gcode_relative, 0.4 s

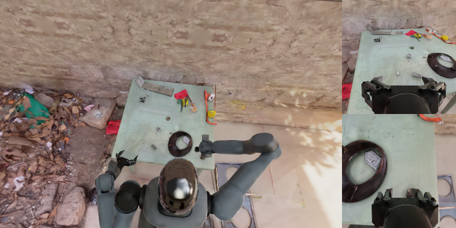R 410 -175 69, 26 0 -96, 3 -100 1, 51. L 303 321 182, 79 -24 -56, -27 -96 3, 103. Camera -87 25 1430, 51 4 -86, 10 -99 2

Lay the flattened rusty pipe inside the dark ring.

T1 G91 G1 X-16.3 Y-15.5 Z-5.4 A-0.1 B0.2 C-7.4 S50.4
